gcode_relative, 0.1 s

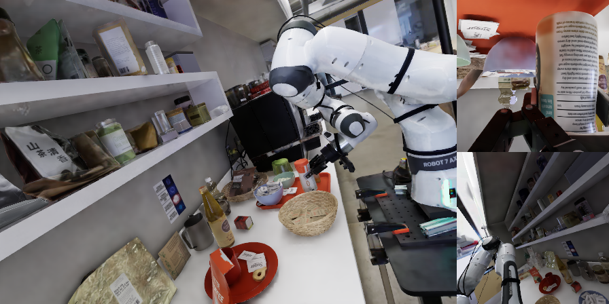R 380 -236 130, 90 15 -42, -16 99 3, 60. Camera 236 756 552, 40 -89 -20, -88 -31 -37

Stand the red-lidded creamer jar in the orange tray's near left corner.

G91 G1 X0.3 Y-0.2 Z-4.7 A0.0 B0.0 C0.0 S19.3
